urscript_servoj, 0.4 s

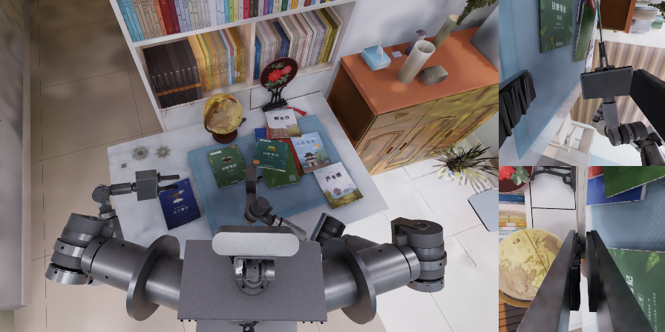R joints 125 -103 -137 -69 -49 78 150, 499 -10 128, 94 -4 -33, -33 -6 -94, 4. L joints 78 86 -116 -114 -64 98 -40, 398 334 159, 30 -91 -28, 19 -23 95, 68. Camera -146 24 1358, 47 -1 -88, 1 -100 2
servoj([2.1894, -1.7976, -2.3947, -1.2129, -0.8610, 1.3548, 2.6191]) # right
rq_move(244) # right
servoj([1.3588, 1.5020, -2.0311, -1.9905, -1.1145, 1.7054, -0.7040]) # left
rq_move(73) # left

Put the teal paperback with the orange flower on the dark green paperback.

servoj([2.1925, -1.7912, -2.4702, -1.2349, -0.6541, 1.1055, 2.4709]) # right
rq_move(255) # right
